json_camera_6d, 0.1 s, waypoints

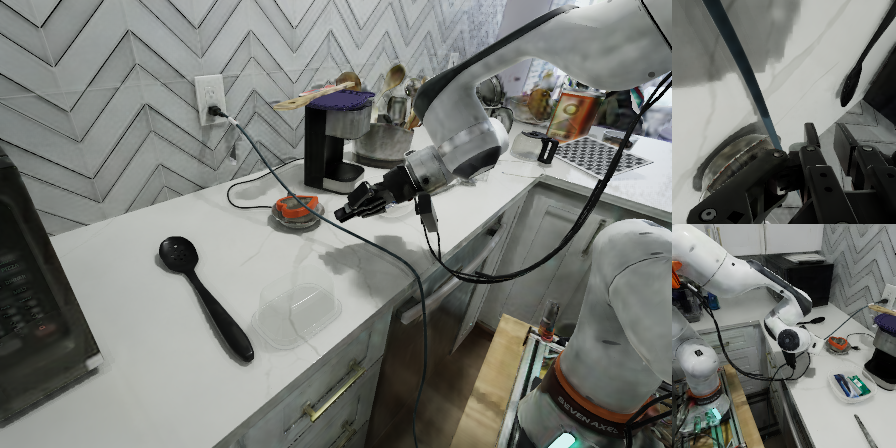R 14 -18 739, -86 45 22, -36 -27 -89, 19. Camera 477, 6 -84 -54
{"arm": {"position": [0.014, -0.018, 0.739], "rotation": [0.347, 0.849, -0.399, -0.365, -0.270, -0.891], "gripper": 0.019}}

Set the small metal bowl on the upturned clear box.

{"arm": {"position": [0.021, -0.048, 0.800], "rotation": [-0.113, 0.628, -0.770, -0.646, -0.635, -0.423], "gripper": 0.019}}
